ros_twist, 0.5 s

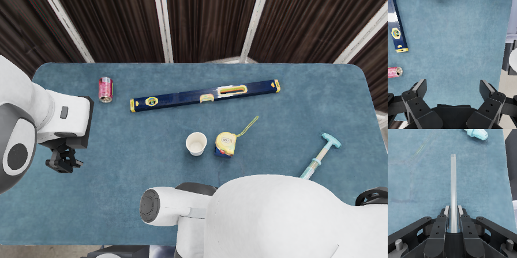R 212 -77 23, 4 -49 -87, -100 -8 0, 13. L 333 254 308, 2 -1 -100, -100 -2 -2, 85. Camera 172 -12 846, 36 1 -93, 2 -100 0

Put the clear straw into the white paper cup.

right_twist: {linear: {x: 0.016, y: 0.016, z: 0.042}, angular: {x: 0.09, y: 0.03, z: 0.03}}
right_gripper: {position: 0.011}
left_twist: {linear: {x: 0.000, y: 0.000, z: 0.000}, angular: {x: 0.00, y: 0.00, z: 0.00}}
left_gripper: {position: 0.085}
